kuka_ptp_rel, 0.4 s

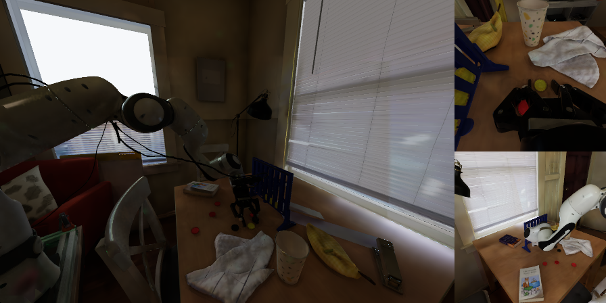R joints -3 60 -4 -77 -45 108 -42, 609 -240 15, -36 -68 -64, -89 46 1, 56. Camera 196 -511 453, 69 69 -24, 71 -71 0

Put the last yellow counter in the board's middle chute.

PTP_REL {A1 0.13, A2 -0.07, A3 -0.17, A4 -0.10, A5 0.14, A6 0.07, A7 -0.05}
